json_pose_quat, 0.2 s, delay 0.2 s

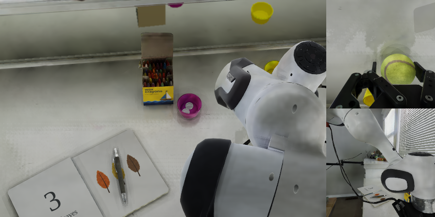R 600 -289 24, 23 1 -97, 0 100 1, 74. Camera 8 50 1149, 49 -7 -87, -14 -99 0
{"arm": {"position": [0.600, -0.289, 0.024], "rotation": [0.117, -0.002, 0.993, 0.004], "gripper": 0.074}}

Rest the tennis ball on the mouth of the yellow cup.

{"arm": {"position": [0.605, -0.289, 0.025], "rotation": [0.127, -0.002, 0.992, 0.002], "gripper": 0.023}}
